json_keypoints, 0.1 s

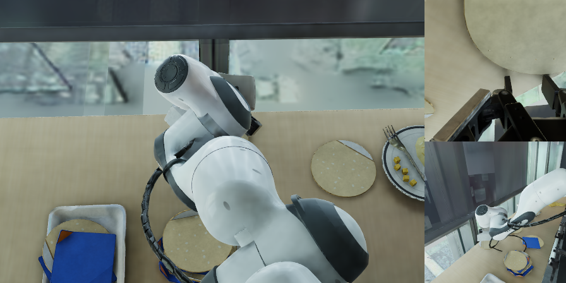R 802 109 14, 31 -42 -86, 78 62 -2, 40. Camera -10 190 1211, 53 0 -85, -1 -100 0
{"arm": {"points": [765.5, 159.0, 116.6, 778.9, 90.1, 14.7, 826.1, 127.8, 13.3]}}

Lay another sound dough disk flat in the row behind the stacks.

{"arm": {"points": [758.2, 177.3, 126.1, 771.3, 109.5, 23.5, 818.9, 146.9, 22.7]}}
